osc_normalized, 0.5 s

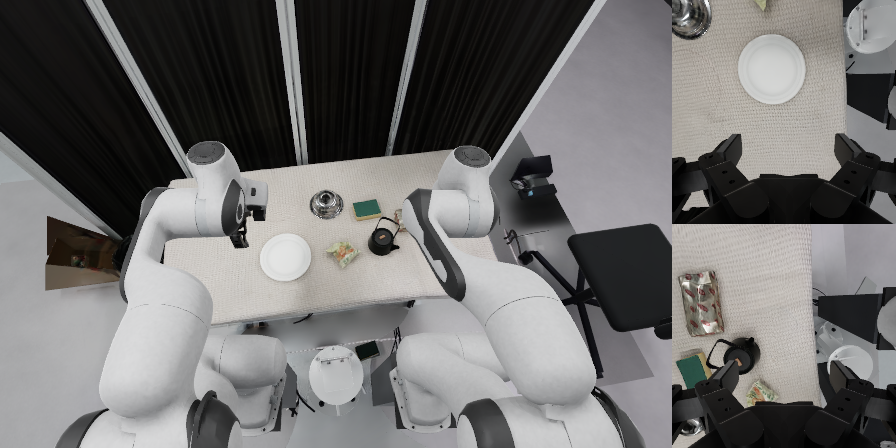R 328 -249 299, -1 0 -100, -100 2 1, 84. L 337 250 315, 3 -2 -100, -100 -2 -3, 85. Camera -108 32 1157, 48 -2 -88, -1 -100 2

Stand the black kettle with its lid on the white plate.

[0.354, 0.117, -0.270, -0.008, -0.033, -0.230, -0.34, 0.000, 0.000, 0.000, 0.000, 0.000, 0.000, -1.00]
